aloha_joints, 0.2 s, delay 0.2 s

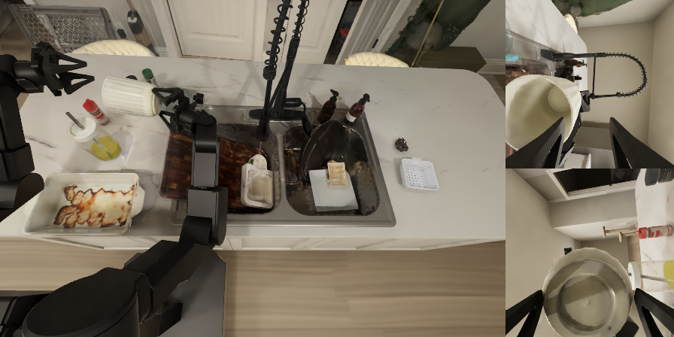R joints -34 14 0 -84 -114 -31 60, 669 -136 261, 44 89 12, -5 16 -99, 92. L joints 53 -6 -11 87 93 50 -67, 679 27 361, 32 -93 -17, -1 -19 98, 45. Torso joints 15. Base. Camera 191 -409 792, 44 -3 -90, 0 -100 4
[0.932, -0.104, -0.193, 1.527, 1.618, 0.869, -1.172, 0.45, -0.593, 0.238, -0.003, -1.470, -1.982, -0.545, 1.055, 0.92, 0.015, 0.000, 0.000, 0.000]

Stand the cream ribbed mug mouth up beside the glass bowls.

[0.936, -0.104, -0.192, 1.520, 1.620, 0.867, -1.172, 0.44, -0.593, 0.238, -0.015, -1.494, -1.989, -0.537, 1.056, 0.51, 0.015, 0.000, 0.000, 0.001]
